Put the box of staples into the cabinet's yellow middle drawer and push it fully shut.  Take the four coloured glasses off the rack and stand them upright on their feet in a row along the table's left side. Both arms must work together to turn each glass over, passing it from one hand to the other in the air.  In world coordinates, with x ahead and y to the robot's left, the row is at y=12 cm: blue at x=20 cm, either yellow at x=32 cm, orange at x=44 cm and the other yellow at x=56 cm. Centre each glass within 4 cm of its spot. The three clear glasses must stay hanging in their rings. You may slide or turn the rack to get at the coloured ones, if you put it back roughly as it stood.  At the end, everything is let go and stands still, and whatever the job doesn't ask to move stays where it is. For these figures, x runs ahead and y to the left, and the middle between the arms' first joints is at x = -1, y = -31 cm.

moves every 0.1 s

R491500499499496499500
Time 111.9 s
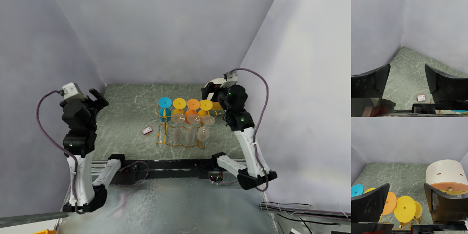C559 R551636377477515596597516521088 L406628353461508592589480540087

R481501499498493497500
R466501498495487494500
R454498495495482492500
R441497493494477490500
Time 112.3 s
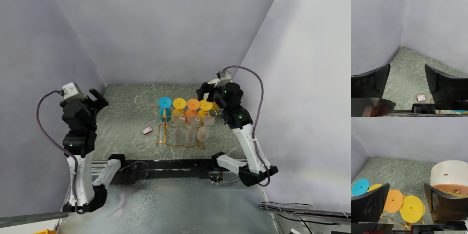C559 R541637377467521592594512531088 L406628353461508592589480540087

R433501490493473488500
R424505486492470487500
R422504482492469487500
R424505479493470487500
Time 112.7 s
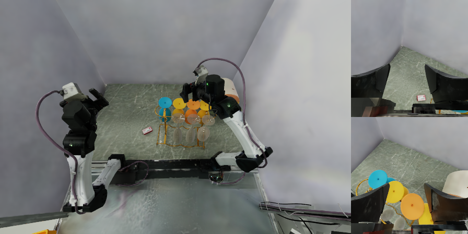C559 R518640375446535577583505556088 L406628353461508592589480540087

R428507478494471487500
R440509478495475489500
R450508479496478491500
R466504482498484494500
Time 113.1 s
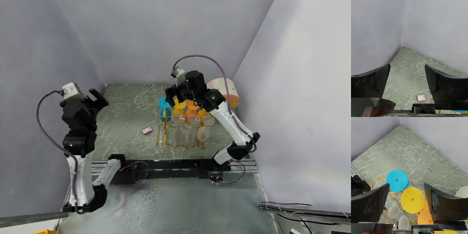C559 R499645370434547559567500574088 L406628353461508592589480540087

R476499484499487496500
R487495488500492499500
R493492491501494500500
R496492493501496501500
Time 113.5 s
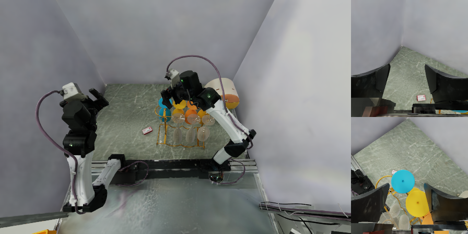C559 R495646368432550554562500578088 L406628353461508592589480540087

R496491494501497502500
R496491495502497502500
R495490495502497502500
R496491496502498502500
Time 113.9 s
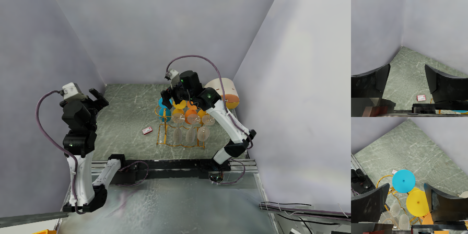C559 R495646368432550553561499579088 L406628353461508592589480540087

R497493497
R499498499
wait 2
R496508503499498499500
R492515506498496497500
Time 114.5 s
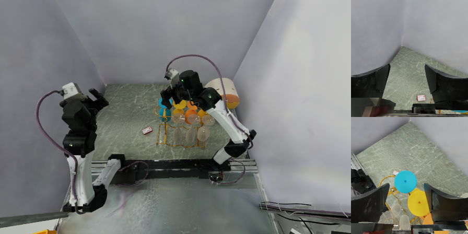C559 R494644367430548553560499580088 L406628353461508592589480540087

R486524508496494495500
R483533511495493493500
R485534510494494493500
R490529507495496494500
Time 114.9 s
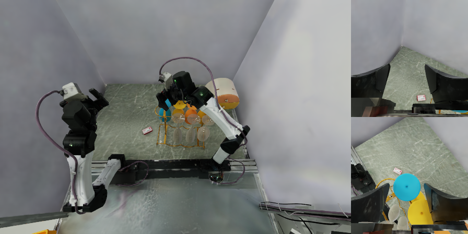C559 R489652368430555546554500584088 L406628353461508592589480540087

R495521503496498496500
R498518502497499497500
R500515502497500497500
R500515502497500497500
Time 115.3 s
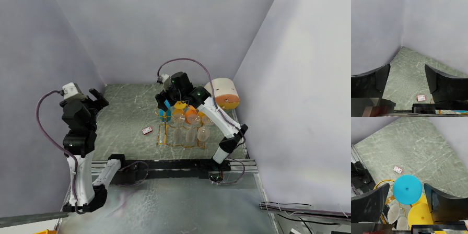C559 R488655369430557543553500585088 L406628353461508592589480540087

R501512503498500498500
R501511502
R501511502
R501510503
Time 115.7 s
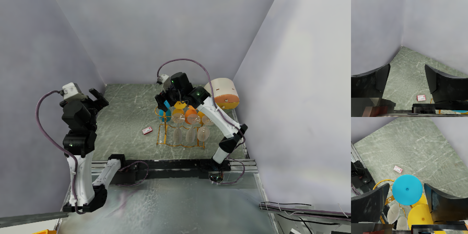C559 R488657369431558542552501585088 L406628353461508592589480540087

R501508503
R501504503
R500503502
R500502502
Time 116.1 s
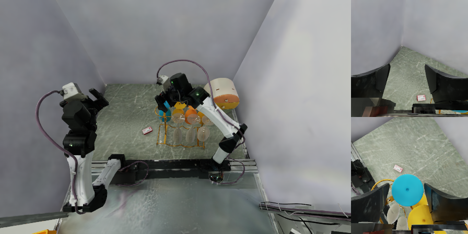C559 R488658369431559541552501585088 L406628353461508592589480540087

hold
hold
hold
hold
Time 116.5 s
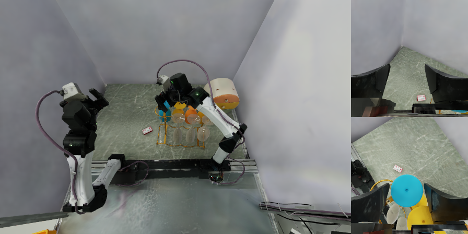C559 R488658369431559542552501585088 L406628353461508592589480540087

hold
hold
R500500499500500500473
R500500499500500500473
R500500499500500500481
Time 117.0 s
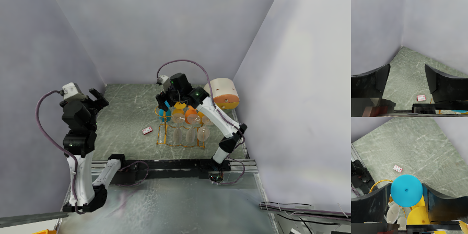C559 R488658369431559542552501585075 L406628353461508592589480540087

R500500499500500500487
R500500499500500500487
R500500499500500500487
R502494501501501501490 L503502503500501496500
R504489503502502502490 L506503506501503493500
R506484506503503503490 L513506512501506487500
R507480509503503504490 L518509517501508481500
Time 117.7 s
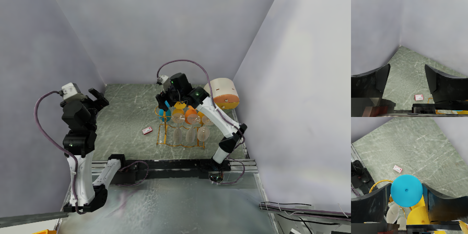C559 R488658370431559542553501585075 L407628354463509593589474538087

R506479514504504504490 L525513524501512475500
R505479517504504504490 L529516529501514470500
R503481520504505503490 L533517532502516466494
R502485521503505503490 L536517533503517464494
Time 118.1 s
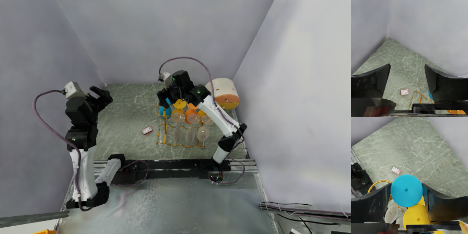C559 R489656373431557544555501584075 L413634361476516596583453529084

R503485523502508501490 L538512533504518463493
R504487522499511500490 L538507533506518463500
R506485522495516502490 L538502532508517463500
R509487522490520504490 L538501532508517462500
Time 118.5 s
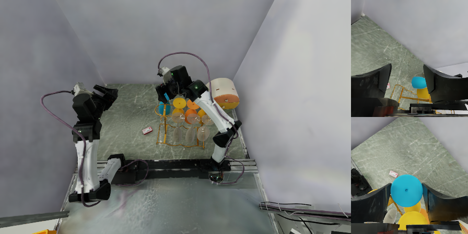C559 R488654380434557548560502580075 L422641369496521598566427519080

R514489521485523510490 L539498531509517462500
R516491521482525515490 L539495531509517462500
R517492518479525520490 L538494530509517463494
R514489517479524524490 L538492529510517463494
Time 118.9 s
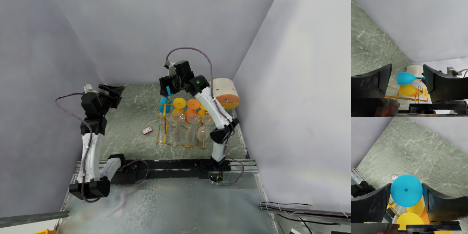C559 R492653388439559554575521563075 L431647379514517597539409510076

R511487517480523527490 L539491527511518463494
R507486516482521530490 L539489525511518463500
R507482515484520532490 L536485523511516465500
R508471513487520535490 L534482521512515466500
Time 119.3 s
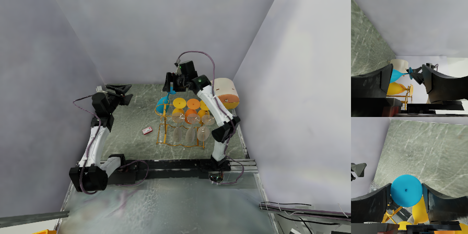C559 R496659395441559555580547537075 L440653389531508595508400506073

R510457513492520538490 L529480516512513470500
R511451514495520539490 L524479511512512474500
R511450516496519540490 L518476506512509480500
R512452519496517541490 L514476502511508485500
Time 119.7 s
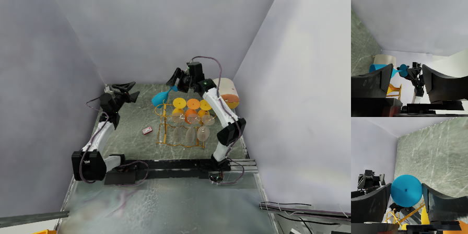C559 R500656400438549561571569516075 L445655394539498592487401503073

R512454520497513540490 L510479498509506490500
R513455519497510540490 L507483496507504494500
R510453515499505536490 L506487496505503496500
R508452510501502533490 L506492496504503497500
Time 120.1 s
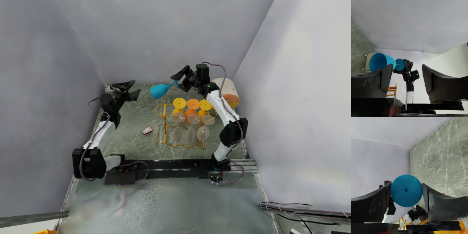C559 R505654409434534567545589499075 L447651395540490591480402498073

R504452503504500526490 L505494497503503498500
R502457499504499521490 L505494497503502499500
R501462495505499515490 L504495498502502499500
R501466493505499511490 L503497498
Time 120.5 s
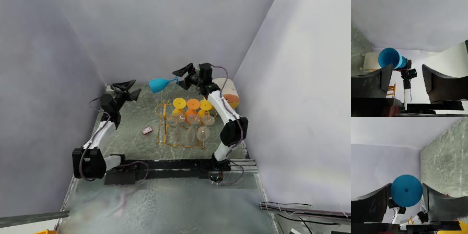C559 R506650411430523567530595498075 L448650394542487590478402496073

R502471493505499507490
R502473492504499506490
R503474492504500505490
R503475493504500505490 L500502501
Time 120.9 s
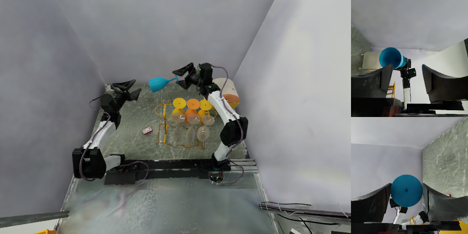C559 R506648411429521567527596498075 L448649394542487590478403496073

R503476493505500504490 L500502501
R502480495504500503490 L500502501
R501488497
R500497500
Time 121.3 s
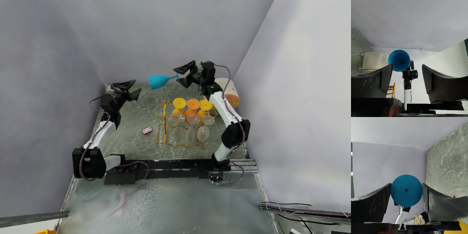C559 R506642409428516568524597502075 L448649394542487590478403496073

R499502502
R499502502
R499502502
R499502502
R500502502
R500502502
R499502502
R499504502
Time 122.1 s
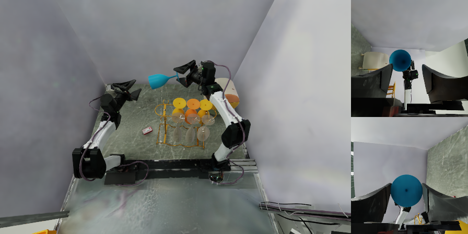C559 R506641409428515568523597503075 L448649394542487590478403496073

R500505502
R499507502
R499506502
R500506502
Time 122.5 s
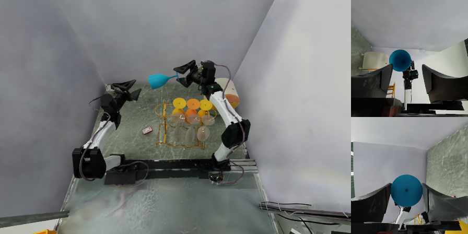C559 R506642409428516568523597502075 L448649394542487590478403496073

R500505502
R500502501
hold
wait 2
L505498507500503499493
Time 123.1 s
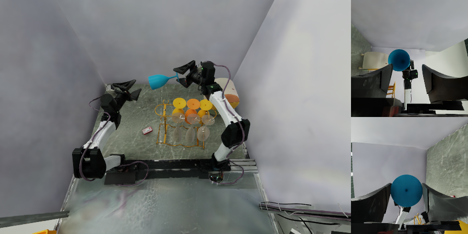C559 R506643409428516568524597502075 L448649394542487590478403496072

L511494514500507499493
L519488522501510498489
L524473524504513497494
L529461517508514497492
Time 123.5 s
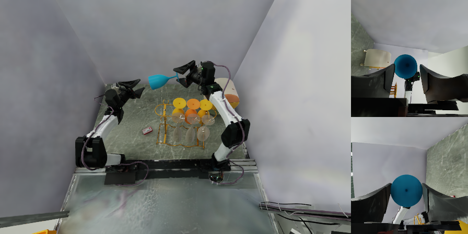C559 R506643409428516568524597502075 L453654402549493587477403505061

L532458510510514497500
L533462503510513498487
L534465501510512498490
L528468500509509498485
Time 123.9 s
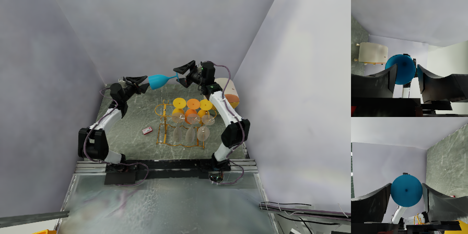C559 R506643409428516568524597502075 L464650406559490580476403506047

L522469499509507498491
L512472498508504498460
L505474498508502498460
L501477498507501499469
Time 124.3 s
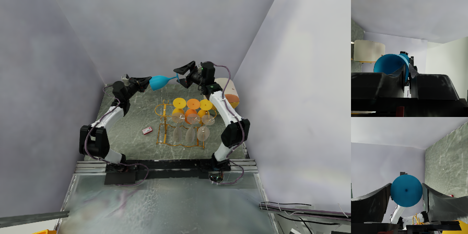C559 R507644410429518567525597500075 L467646406562487578475403504007

R500494500 L502483497505502500494
R500494500 L502483497505502500494
R500494500 L502483497506502500494
R500495500 L502484497505502500494
R500497499 L502486497505502500494
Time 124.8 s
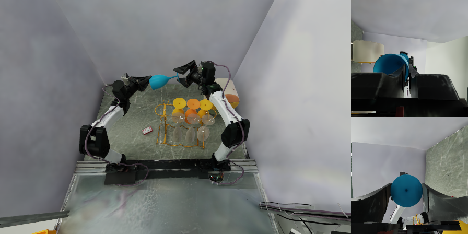C559 R507643410429516568525597503075 L468645407562486578474403503007

L502489496504502500494
L502491496504502500494
R500503498 L502493496503502500494
R500503498 L502493496503502500494
R500503498 L502494496503502500494
R500503498 L502494496503501500494
R500503498 L502494496503501500494
R500503498 L502495496
R500503498 L501495496
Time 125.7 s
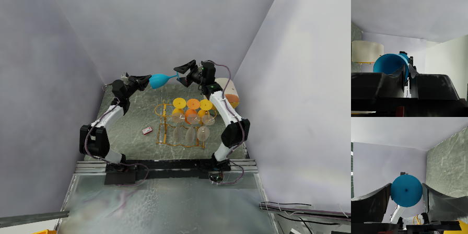C559 R507642410428515568524597504075 L468644407562485577474403502007

R500503498 L501495496
R499503499 L501495497
R499503499 L501495497
R499503500 L500495498
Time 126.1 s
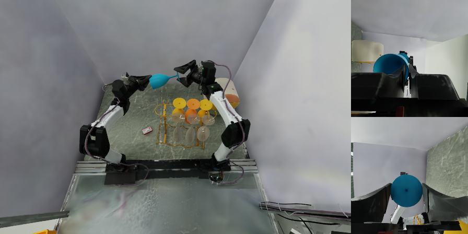C559 R507642410429515568524597503075 L468643406562485577474403502007

R499503500 L500496498
R499504500 L500496498
R499504500 L500496498
R499504500 L500497498
R499504500 L500497498
R499504500 L500497499
R499504500 L500498499
R499504500 L500498499
R499504500 L500498499
R499504500 L500498499
R499504500 L500498499
R499504500 L500498499
R499504500
R499504500
R499504500
R499504500
R499504500
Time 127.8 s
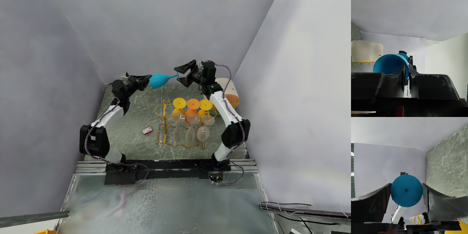C559 R507642410429515568523597502075 L468643406562484576475403501007

R499504500500500499514
R499504500500500499514
R499503500500500499512
R502497503503500499500 L495508506494498499495
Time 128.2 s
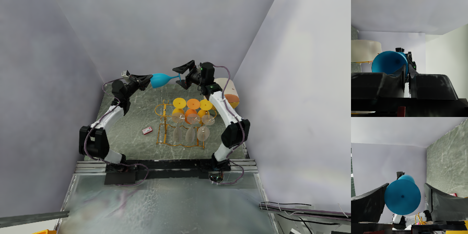C559 R506643408428519567523597498087 L470639403565479573476403493006

R505496505505501499500 L492513511492497498495
R505496505505501499500 L492513512491497498495
R505496505505501499500 L493513511491497498495
R513493505505500499500 L484516510492497498495
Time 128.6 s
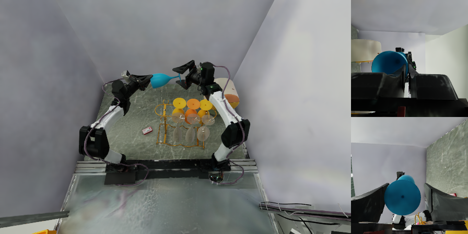C559 R506643408428518567524597499087 L470639403565480573476403495006

R522490504505500499500 L474518508493497499495
R523490497509496495500 L459523503494497504495
R521491489514493491500 L449528497494496508495
R510491475519487486500 L449532486494498518495
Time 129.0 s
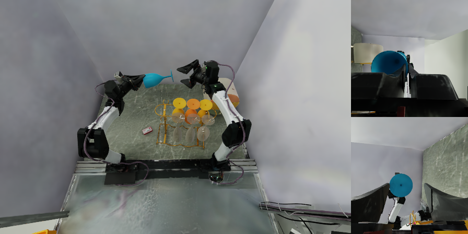C559 R513645411429520567530595504087 L457641404561482577477403496006

R501489463524482483500 L458537477492501526495
R497484455528479482500 L464546473489503534495
R497480451531478481500 L465552473487503537495
R498480452532477481500 L464552473487504539495
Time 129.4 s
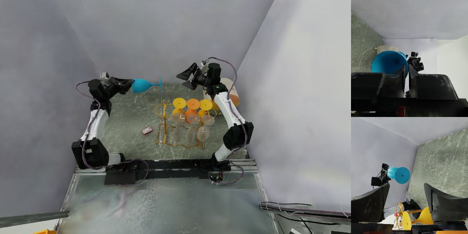C559 R513647404422521559542588524087 L444644398561498579499400498006

R497483453531477480500 L463553471487504539495
R497487454531477480500 L464556467486505539495
R496487455531477480500 L465558463485505538495
R497483454532476480500 L466559458484505538495
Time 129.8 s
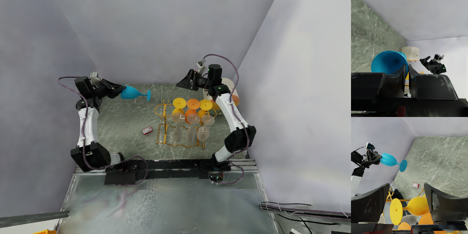C559 R513650395417526549551569550087 L431651392554524581534406505006

R498478453533476481500 L466558456484505538495
R498476453533476481500 L465557455485505538495
R499478453533476481500 L465555453485505538495
R499481453532476481500 L466553451486504538495
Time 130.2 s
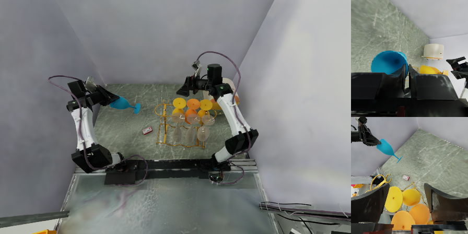C559 R513649385414533539550543575087 L420662382541548577563424513006

R500484453531476481500 L467550450487504539495
R501486454529477481500 L468549450487504539495
R502486455528479482500 L468553449485504538495
R504487461525482485500 L467559449483503537495
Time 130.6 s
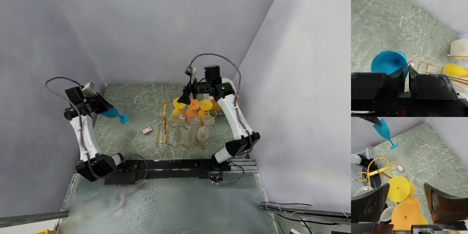C559 R512650374414543527535511593087 L411670369517563576588456517006

R505488465523486487500 L465561450482502536495
R505491475516490491500 L466559452482502535495
R504495482511493494500 L467554455483502533495
R503493488507496497500 L472554464485502527495
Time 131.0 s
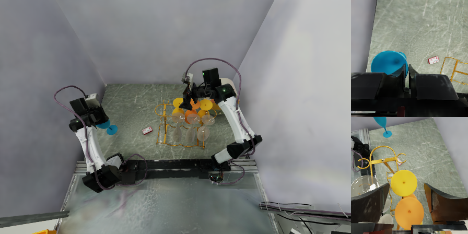C559 R513651368416549524525496597087 L403682357494571570597488521006

R502491491505498499500 L476555473487502521495
R501489491504499501500 L483549484489503514495
R500487491503499502500 L488540491491503509495
R500487491503499502500 L492528496493503505495
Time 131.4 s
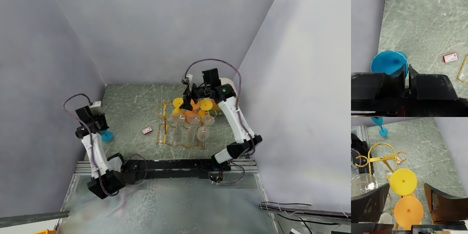C559 R514652368417550524524495597087 L400692352484573566598501522006

R500487491503499502500 L494521496494503503495
R500487492503499502500 L496517495493503502495
R500488494503499502500 L497518494493503502495
R500492497 L499518493492503501495
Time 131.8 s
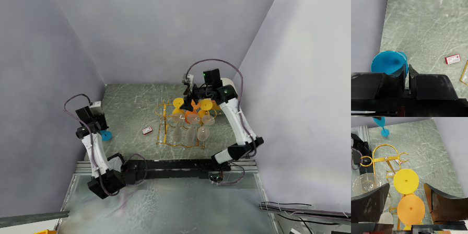C559 R514650366416549524523493597087 L398692353483572567598503522006

R499495499 L500518493492503501495
R499498500 L500517493493502500495
L501513494494502500495
L501510495495501499495
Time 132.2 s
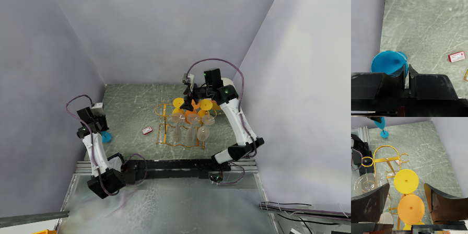C559 R514649366416548524523492597087 L398695352483574565598505519006

L501505496497500499495
L501503497
L502501497
L501501498
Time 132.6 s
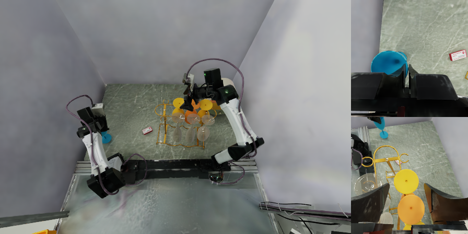C559 R514649366416548524523492597087 L398696351484576563598505519006

hold
hold
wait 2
R494505502498499500500 L501505500
R488509503496499499500 L501511500
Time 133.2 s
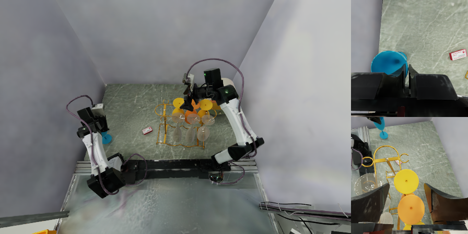C559 R514649366416548524523492597087 L399698350484577562598505519006

R484515505494498498500 L500516501
R482520507493498497500 L499515504
R487523507492500496500 L497509507504500502495
R491522506492500496500 L497509506503500501495
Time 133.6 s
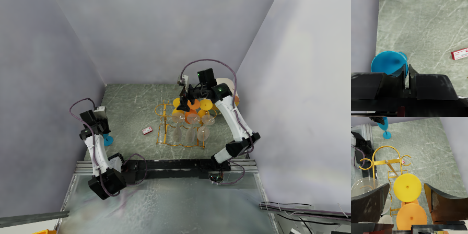C559 R509653367416552518519497598087 L399702350484576562598505519006

R495519504494501497500 L498507505
R497518503494502497500 L499508503
R498515502495502498500 L501508501499501499514
R499514502495502498500 L501508500498501499511
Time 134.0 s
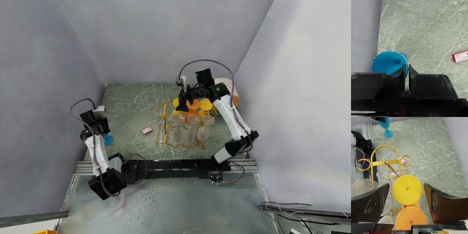C559 R508655367417553516518498598087 L398702351483575564598506520011

R499514502495502498500 L501508500498501499509
R500513503496502498500 L501504501
R500513503496502498500 L500501502
R499513503496502498500
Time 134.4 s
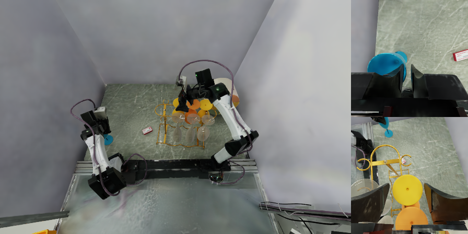C559 R508656367417553516519500598087 L398704351484577562598505519016

R499511503496502498500 L500499502501500500511
R499508503498501498500 L500499502501500500511
R500504502 L500498502501500500509
L500498502
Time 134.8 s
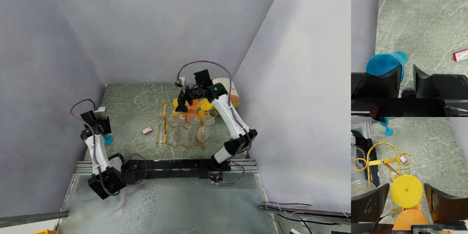C559 R507659367418555515519502598087 L398704351484577562598505519026

L500499502
hold
hold
L501492500504500502500
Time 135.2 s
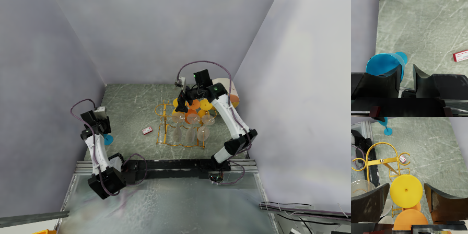C559 R508659368418555516520502598087 L398704351484576562598505519026

L501486498506500503500
L501475496511500506500
L502466494515500508500
L502464494516500508500
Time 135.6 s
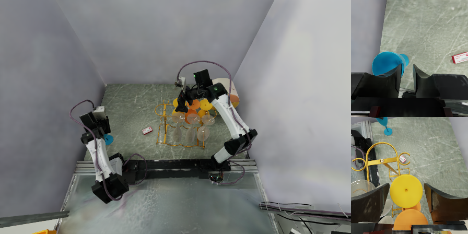C559 R508659368418555516520502598087 L399697350479568570597509521026

L502466494514500507500
L501475496510500505500
L501479498508500504500
L500483499506500503500
